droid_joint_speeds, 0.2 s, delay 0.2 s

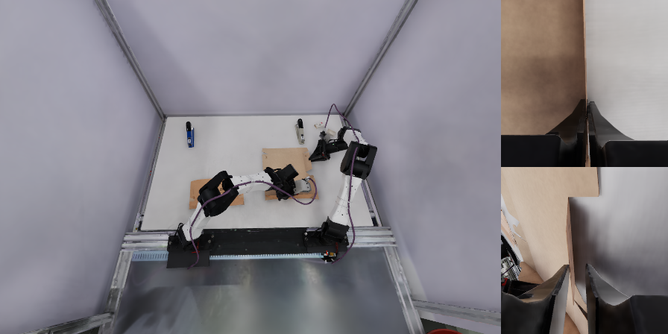R joints -20 142 112 -70 -51 -19, 420 -316 22, 13 78 -61, -3 -61 -79, 17. L joints -63 125 91 -27 18 22, 198 -151 21, -6 -55 -83, -100 0 7, 2. Camera -140 39 951, 49 -1 -87, -3 -100 0

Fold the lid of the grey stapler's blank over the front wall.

[-0.01, 0.01, 0.03, -0.03, -0.03, 0.00, 0.80, 0.01, 0.00, 0.00, -0.01, 0.02, 0.00, 1.00]
